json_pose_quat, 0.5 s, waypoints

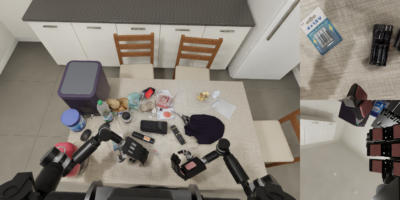R 299 -191 206, 39 83 -41, -47 56 68, 44, tips -25 92 159, -30 137 164, -37 157 139, -34 178 115. L 284 153 77, -86 10 -51, -36 58 73, 110, tips -31 -93 163, 37 -210 207, 34 -232 179, 33 -253 149. Camera 79 -17 1371, 47 1 -88, 3 -100 0
{"right": {"position": [0.299, -0.191, 0.206], "rotation": [0.299, -0.119, 0.831, 0.454], "gripper": 0.044, "thumb": [-0.025, 0.092, 0.159], "index": [-0.030, 0.137, 0.164], "middle": [-0.037, 0.157, 0.139], "ring": [-0.034, 0.178, 0.115]}, "left": {"position": [0.284, 0.153, 0.077], "rotation": [0.421, 0.374, -0.783, -0.265], "gripper": 0.110, "thumb": [-0.031, -0.093, 0.163], "index": [0.037, -0.210, 0.207], "middle": [0.034, -0.232, 0.179], "ring": [0.033, -0.253, 0.149]}}

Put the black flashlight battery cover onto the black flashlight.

{"right": {"position": [0.300, -0.191, 0.206], "gripper": 0.043, "index": [-0.030, 0.137, 0.165], "middle": [-0.037, 0.156, 0.139]}, "left": {"position": [0.253, 0.150, 0.076], "rotation": [0.435, 0.418, -0.760, -0.241], "thumb": [-0.030, -0.093, 0.163], "middle": [0.034, -0.233, 0.180], "ring": [0.033, -0.254, 0.150]}}
